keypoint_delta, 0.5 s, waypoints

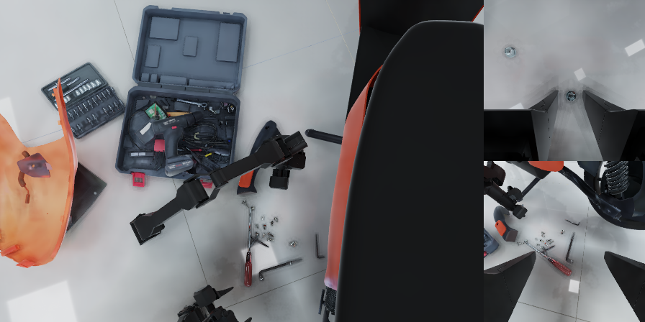R -8 944 -220, 64 65 41, 53 1 -85, 86. L 157 1202 195, 31 95 -6, -15 -1 -99, 31. Camera 1217, 0 98 18, 100 0 0

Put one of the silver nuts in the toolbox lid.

R500500500 L501505499504501533495500471
